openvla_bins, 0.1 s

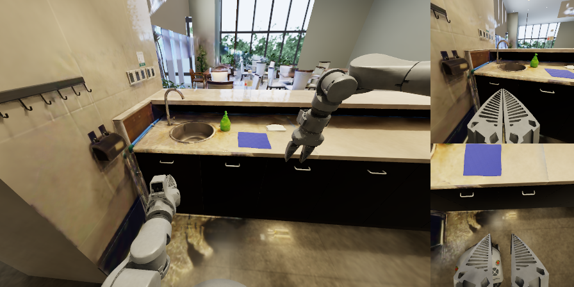R 354 68 660, 2 71 70, 99 6 -9, 53. L -199 149 631, -18 -26 95, 98 -10 16, 0. Base. Camera 591, 0 -84 -54

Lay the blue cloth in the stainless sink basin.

128 128 128 128 128 128 114 128 128 128 128 128 128 0 132 129 128
